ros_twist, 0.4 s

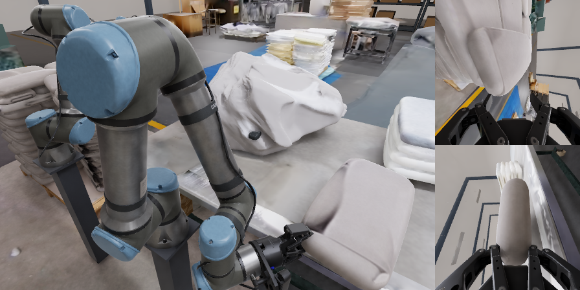R 144 -764 127, 83 -57 0, 1 1 -100, 50. L 627 615 264, 47 73 -50, 24 44 87, 87. Camera -343 -806 685, 68 49 -54, 58 -82 -1

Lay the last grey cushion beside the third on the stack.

right_twist: {linear: {x: 0.084, y: -0.046, z: 0.115}, angular: {x: -0.05, y: -0.03, z: -0.02}}
right_gripper: {position: 0.009}
left_twist: {linear: {x: 0.001, y: -0.001, z: -0.001}, angular: {x: 0.00, y: 0.00, z: 0.00}}
left_gripper: {position: 0.087}
